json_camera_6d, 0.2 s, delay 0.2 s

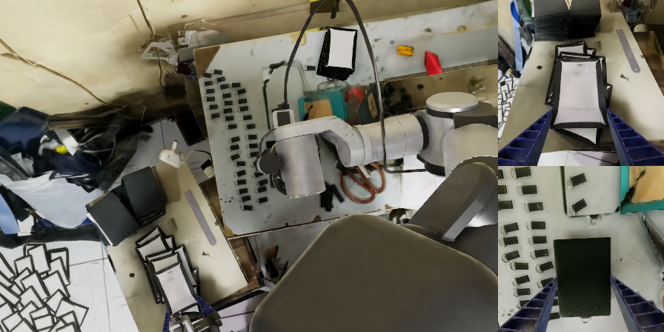R 81 -9 1027, -3 -5 100, 100 -10 2, 72. L -156 330 1052, -37 -57 73, 90 -41 13, 73. Camera 1042, 0 -21 -98
{"right": {"position": [0.081, -0.009, 1.027], "rotation": [-0.094, -0.994, -0.056, 0.995, -0.095, 0.024], "gripper": 0.072}, "left": {"position": [-0.156, 0.330, 1.052], "rotation": [-0.227, -0.707, -0.670, 0.901, -0.413, 0.130], "gripper": 0.073}}

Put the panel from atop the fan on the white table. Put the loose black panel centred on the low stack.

{"right": {"position": [0.075, -0.063, 0.993], "rotation": [-0.092, -0.994, -0.056, 0.995, -0.094, 0.024], "gripper": 0.062}, "left": {"position": [-0.144, 0.300, 0.979], "rotation": [-0.185, -0.726, -0.663, 0.932, -0.344, 0.116], "gripper": 0.062}}
